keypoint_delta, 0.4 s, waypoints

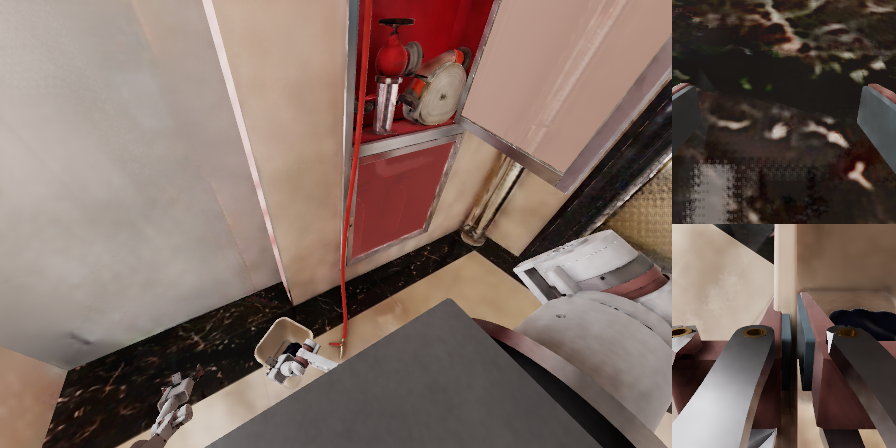R -264 1023 272, -47 85 23, 45 1 89, 4. L -635 1089 276, -36 67 64, 88 2 47, 78. Base. Head -29 41. Camera 1220, 0 66 75, 100 0 0

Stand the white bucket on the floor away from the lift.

R497514502504501505499500497 L499499501501501499501501499 B500500500 E502501
